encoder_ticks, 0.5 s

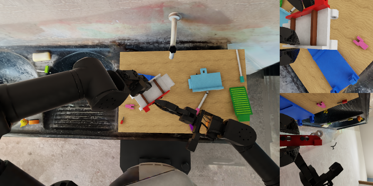R joints 9 -52 23 -120 48 -31 -7, 327 -14 164, 40 92 2, 12 -8 99, 28. L joints 44 153 45 -114 -46 -34 -11, 412 25 171, 19 -32 -93, 80 60 -4, 6. Camera 281 -5 890, 12 9 -99, 1 -100 -9
2156,1460,2310,686,2596,1697,1972,28,2551,3794,2557,756,1520,1661,1922,6

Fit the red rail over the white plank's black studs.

2152,1463,2312,690,2596,1692,1970,43,2551,3793,2558,756,1520,1664,1924,0
